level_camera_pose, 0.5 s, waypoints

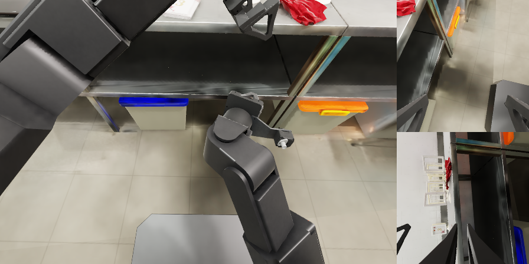R 130 315 272, 50 25 83, -7 97 -24, 13. L 123 197 382, 63 76 15, 22 1 -97, 99. Base. Camera 366, 2 87 50, 100 -2 0
R532579318550525583493597476013 L531549345563576515522501403099 B500500500

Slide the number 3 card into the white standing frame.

R533578318550524584494597476013 L531549345563576515522501402099 B520516501
